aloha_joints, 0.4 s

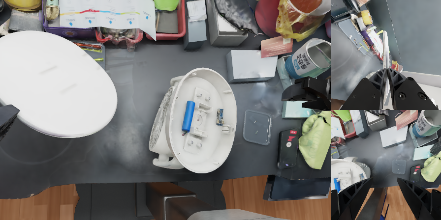R joints -5 -9 -3 -140 169 18 -74, 256 -174 248, 9 18 -98, -20 -96 -20, 59. L joints 168 -66 -157 -130 -141 56 6, 225 347 317, 76 -48 -44, 31 -33 89, 8. Camera 152 196 712, 19 -18 -97, -3 -98 18
[2.936, -1.153, -2.747, -2.276, -2.453, 0.976, 0.100, 0.09, -0.084, -0.158, -0.060, -2.435, 2.953, 0.317, -1.288, 0.66]

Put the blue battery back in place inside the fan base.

[2.936, -1.153, -2.747, -2.276, -2.453, 0.976, 0.100, 0.00, -0.088, -0.017, -0.067, -2.397, 2.931, 0.477, -1.254, 0.67]
